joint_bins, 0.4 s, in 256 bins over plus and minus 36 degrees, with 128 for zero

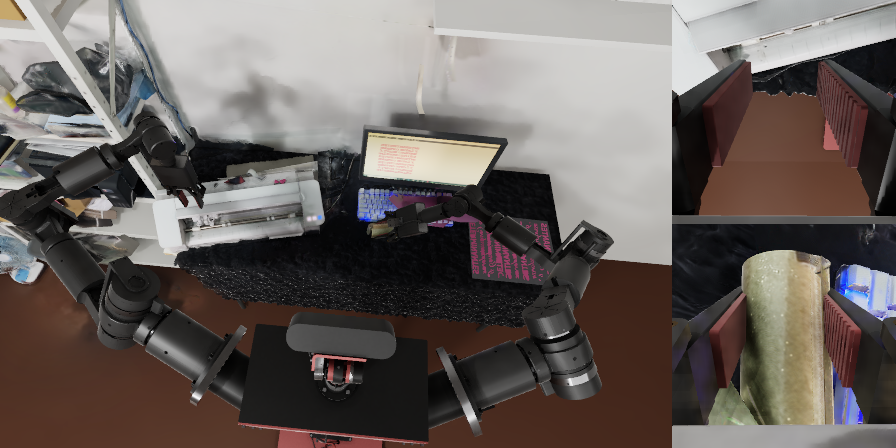R joints -56 51 55 -89 76 55 -61, 506 -104 63, 16 54 -82, 94 18 30, 39. L joints 26 18 -41 -100 -95 95 -50, 442 483 261, 0 0 -100, -1 -100 0, 40. Camera -160 6 1352, 46 3 -89, 9 -100 2

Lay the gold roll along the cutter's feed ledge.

130 123 129 120 129 132 135 94 128 128 128 128 128 128 128 120
